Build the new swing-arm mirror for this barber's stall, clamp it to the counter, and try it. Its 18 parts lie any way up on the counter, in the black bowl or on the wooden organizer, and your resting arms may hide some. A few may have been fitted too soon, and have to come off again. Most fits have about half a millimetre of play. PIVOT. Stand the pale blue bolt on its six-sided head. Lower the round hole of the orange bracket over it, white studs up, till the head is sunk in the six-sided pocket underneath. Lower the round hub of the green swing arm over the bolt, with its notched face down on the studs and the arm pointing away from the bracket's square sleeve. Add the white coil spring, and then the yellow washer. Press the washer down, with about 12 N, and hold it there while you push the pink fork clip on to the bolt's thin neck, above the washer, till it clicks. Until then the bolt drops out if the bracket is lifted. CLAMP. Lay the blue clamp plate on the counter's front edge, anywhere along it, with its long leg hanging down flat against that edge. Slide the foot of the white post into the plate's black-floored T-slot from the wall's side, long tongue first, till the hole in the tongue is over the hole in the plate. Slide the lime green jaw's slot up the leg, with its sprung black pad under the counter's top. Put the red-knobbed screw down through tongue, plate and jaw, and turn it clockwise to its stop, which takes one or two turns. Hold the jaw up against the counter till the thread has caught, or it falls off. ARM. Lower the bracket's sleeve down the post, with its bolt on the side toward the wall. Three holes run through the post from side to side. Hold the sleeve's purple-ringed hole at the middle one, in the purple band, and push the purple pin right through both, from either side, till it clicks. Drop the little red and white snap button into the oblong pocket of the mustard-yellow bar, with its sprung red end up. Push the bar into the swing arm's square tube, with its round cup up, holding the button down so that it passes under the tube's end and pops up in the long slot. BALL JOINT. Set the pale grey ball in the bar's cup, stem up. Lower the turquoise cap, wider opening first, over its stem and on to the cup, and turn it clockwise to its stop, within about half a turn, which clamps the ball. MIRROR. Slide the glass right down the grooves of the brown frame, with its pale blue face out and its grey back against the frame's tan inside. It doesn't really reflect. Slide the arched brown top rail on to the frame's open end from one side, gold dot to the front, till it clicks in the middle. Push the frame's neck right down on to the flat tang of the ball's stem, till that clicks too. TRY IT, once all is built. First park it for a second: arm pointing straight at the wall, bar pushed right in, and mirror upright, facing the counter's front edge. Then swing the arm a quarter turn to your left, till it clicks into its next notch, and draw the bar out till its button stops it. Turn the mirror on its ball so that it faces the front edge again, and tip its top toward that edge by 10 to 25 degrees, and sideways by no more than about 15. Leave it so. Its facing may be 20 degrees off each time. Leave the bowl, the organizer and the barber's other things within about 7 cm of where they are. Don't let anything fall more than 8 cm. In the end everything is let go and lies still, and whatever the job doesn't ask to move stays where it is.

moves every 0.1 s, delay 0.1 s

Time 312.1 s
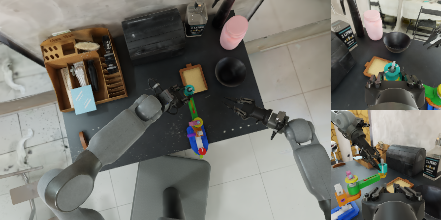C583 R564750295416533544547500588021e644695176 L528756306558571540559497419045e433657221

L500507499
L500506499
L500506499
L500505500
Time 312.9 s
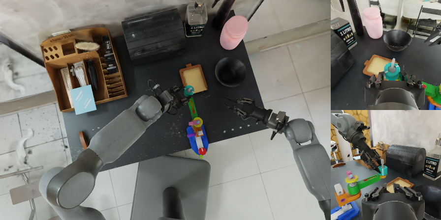C583 R564750295416533544547500588021e644695176 L528759306558571540559497419045e433659222

L500501500501509500490
L500502500501517500490
L498502501500518500490
L499502501500519500490
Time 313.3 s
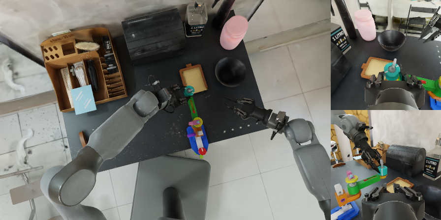C583 R564750295416533544547500588021e644695176 L529759305565570529542498409045e435661224

L500501501500519500490
L499502502499519500490
L499502501500519500490
L500502502500519499490
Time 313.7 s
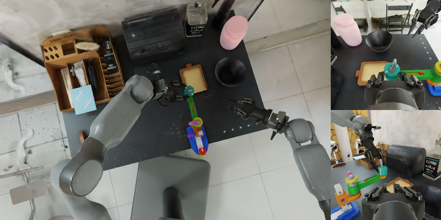C583 R564750295416533544547500588021e644695176 L529759305571570509514499401045e439667229

L500501501500519499490
L500502502500519500490
L500502502500519500490e521533516
L501501502500519500490e524538516
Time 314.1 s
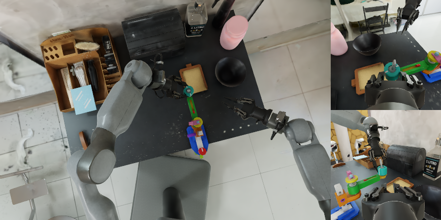C583 R564750295416533544547500588021e644695176 L528759305571570489485499401045e447676234

L501501502500511499490
L502501502
hold
hold
